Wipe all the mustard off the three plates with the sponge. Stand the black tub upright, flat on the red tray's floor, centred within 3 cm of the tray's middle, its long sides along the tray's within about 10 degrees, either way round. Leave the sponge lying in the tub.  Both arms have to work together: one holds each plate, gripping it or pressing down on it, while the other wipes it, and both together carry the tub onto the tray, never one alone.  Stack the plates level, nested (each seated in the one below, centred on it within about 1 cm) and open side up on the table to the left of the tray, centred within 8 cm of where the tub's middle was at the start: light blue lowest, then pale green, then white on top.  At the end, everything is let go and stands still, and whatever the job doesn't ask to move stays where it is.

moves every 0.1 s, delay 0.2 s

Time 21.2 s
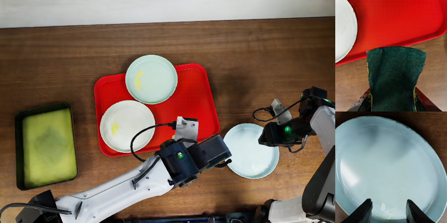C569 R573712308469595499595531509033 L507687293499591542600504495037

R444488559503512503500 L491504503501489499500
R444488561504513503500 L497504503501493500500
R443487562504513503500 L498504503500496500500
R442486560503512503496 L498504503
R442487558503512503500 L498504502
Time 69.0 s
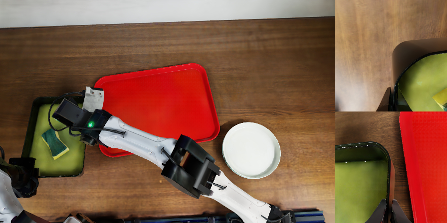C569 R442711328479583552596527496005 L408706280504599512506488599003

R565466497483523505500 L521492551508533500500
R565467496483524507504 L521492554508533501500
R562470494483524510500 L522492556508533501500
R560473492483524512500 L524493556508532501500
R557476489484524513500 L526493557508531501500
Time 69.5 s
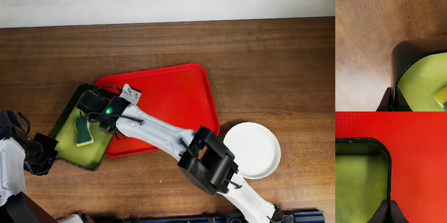C569 R467711327500592540591517462003 L418707294511599509539487591003

R555479487484524514500 L528493556507531501500
R552481485485525515500 L530493560508530501500
R550482484486524516500 L532493562508530501500
R546484482487524517500 L534492564509529501500
R544486482488523518500 L536492565509528501500
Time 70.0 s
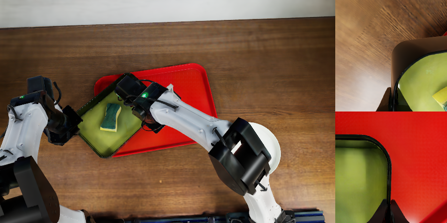C569 R490710325501598521569515429003 L432707314516599505572485568003

R539487481489523519500 L538492567510527500500
R536488480489522520500 L539492569510526500500
R528497477488520519500 L534500554507523499500
R521506473487518518500 L529508539503521499500
R506513477489512517500 L513516517499514500500
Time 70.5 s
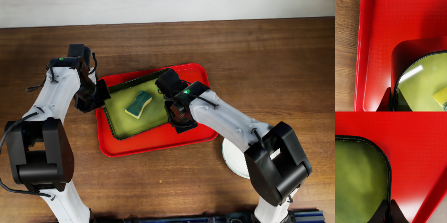C569 R510710323487598513532517407003 L453709338518598502594482530003

R496516484492509515500 L504519504498510499500
R492512493497505512500 L498516506502505499500
R493508501500503510500 L499514511505504498500
R495507501500502508500 L501516508504502497500
R495509499499500507500 L501518504502501497500
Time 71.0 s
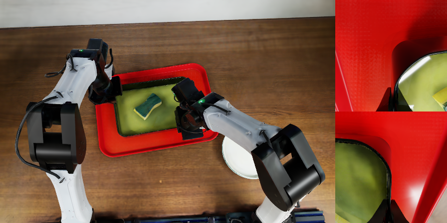C569 R510717320476597510520515403003 L456715342516599498597485519003

R496507498498500506500 L501515499500501497500
R497506497498500505500 L502512497499501497500
R498505496497500505500 L503510495498501497500
R499506495497500504500 L504509495497501497500
R499506495496500504500 L504509494497501497500
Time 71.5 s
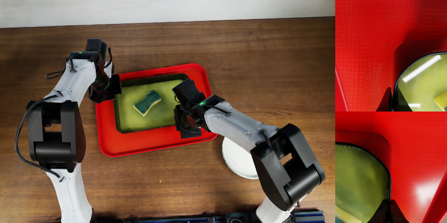C569 R509718322472595515518520404003 L455718346516599504597483517003

R499505495496500504500 L504509494497501497500
R499505495496500504500 L504508494497501497500
R499505495496500504500 L504508494498501497500
R499505495497499503500 L504508495498501497500
R499505495497499503500 L503506495498500498500
R500505495497499502500 L503504495
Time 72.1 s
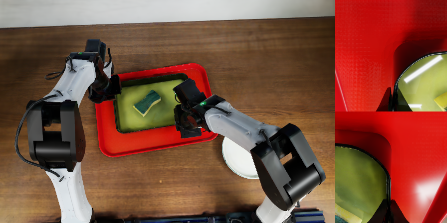C569 R509718322471595514518520404003 L455719346517598504597482517003

R500505495497500501500 L503503496
R500505495 L503503496
R500505495 L503502496
R500505495497500501534 L503502496498501499534
R500504495497500501534 L503502497498501499534
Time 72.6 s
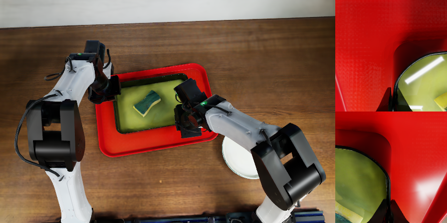C569 R509718322470594514518520404003 L455719346518598503597482517003

R502504494497500499519 L502499500500501500519
R504502495 L499496503
R503495498501500499500 L496490506503500502500
R501488500502500500500 L495484508504500502500
R497473505505500502500 L493471515507500501500
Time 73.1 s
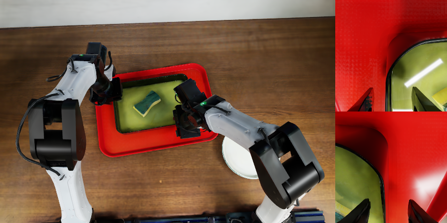C569 R508719321468594511517518403037 L456721344520598501596480517036

R494458509508500504500 L491459522511500501500
R497444510510501505500 L496447518511500501500
R500435511511502505500 L502440508510501500500
R526447503507508503500 L521448482505506500500
R552462496502513500500 L540459461501510499500
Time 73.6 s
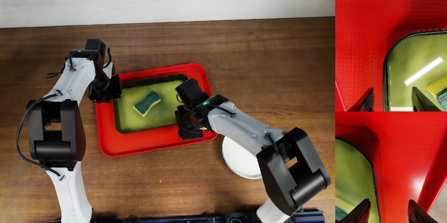C569 R509711319468594511517517403037 L456714343520598498596481518036

R572474496501519500500 L559473452500511498500
R576481497502521500500 L566484455501509496500
R576482501504522501500 L566487462504504495500
R576481501505521501500 L565486468506501494500
R577482500505520500500 L566484468506499494500
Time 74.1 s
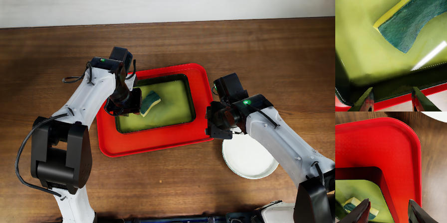C569 R537702318473594518488515402037 L479708324522597492598479502036

R576483498505519499500 L566484468505498494500
R576485495504517498500 L566485468504497494500
R576486493503516498500 L566486469504496494500
R575485494503514498500 L564486472504494493500
R574482496505512498500 L562485474504493493500
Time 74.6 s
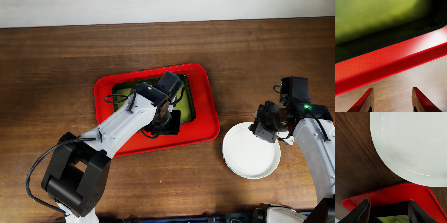C569 R571699316480595526454514413037 L509708309527596494596473494036

R571480501506509497500 L552486482503490493500
R567482502505506496500 L544486490502488493500
R554485502503502496500 L535487498502488495500
R543486502503500495500 L531488501502489496500
R535486503504500495500 L523489506503491497500
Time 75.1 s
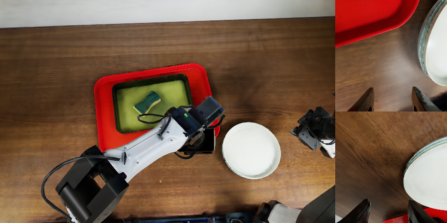C569 R597697313485594529436514424037 L529706298534594496594466498036

R532486503504501496500 L514490510503492497500
R523487504503500496500 L508490514504493498500
R513489505503498496500 L507490514505495498500
R507489505503497497500 L506490514505496498500
R506489504502498497500 L506490514505497498500
